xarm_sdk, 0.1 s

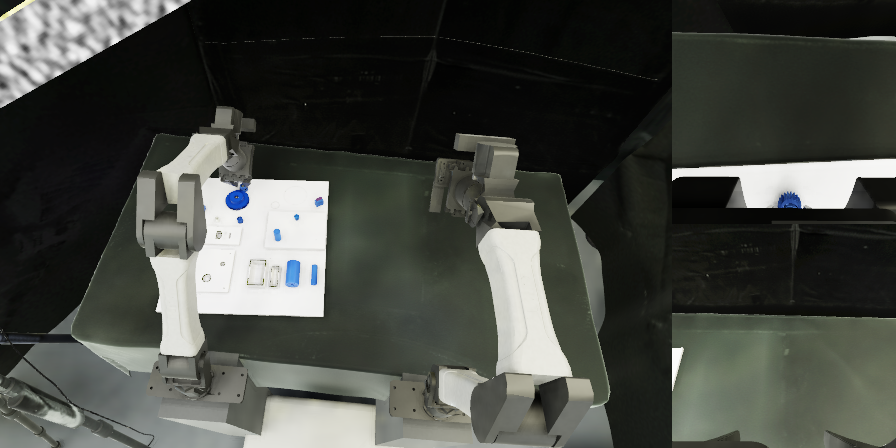R 345 -246 242, 76 0 -65, 0 -100 -1, 72. L 495 252 34, 43 1 -90, 0 -100 -1, 26. Camera -118 -25 899, 51 2 -86, 7 -100 3
right.set_servo_cartesian([344.7, -245.7, 242.1, -179.1, -49.3, -0.8])
right.set_gripper_position(829)
left.set_servo_cartesian([494.7, 251.8, 34.0, -179.5, -25.6, 0.0])
left.set_gripper_position(295)

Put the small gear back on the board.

right.set_servo_cartesian([344.7, -245.7, 242.0, -179.1, -49.3, -0.8])
right.set_gripper_position(848)
left.set_servo_cartesian([496.3, 251.8, 33.1, -179.5, -25.7, 0.1])
left.set_gripper_position(318)
